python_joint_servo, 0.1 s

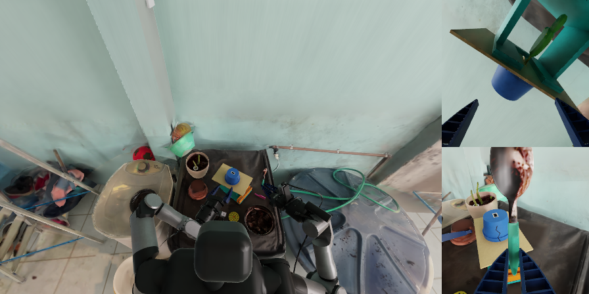R joints 2 -51 -37 -130 -96 59 -113, 412 -247 240, 75 61 -24, 63 -78 0, 13. L joints -87 45 -108 -128 -35 84 116, 442 -38 154, 86 -50 2, 41 69 -60, 101. Camera -51 -15 1063, 67 0 -75, 2 -100 1
right.servo_j([0.030, -0.887, -0.641, -2.265, -1.675, 1.033, -1.965])
right.gripper.move(0.013)
left.servo_j([-1.518, 0.790, -1.881, -2.231, -0.610, 1.468, 2.023])
left.gripper.move(0.101)

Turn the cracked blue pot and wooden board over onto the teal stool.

right.gripper.move(0.000)
left.servo_j([-1.561, 0.769, -1.928, -2.217, -0.623, 1.494, 2.287])
left.gripper.move(0.102)
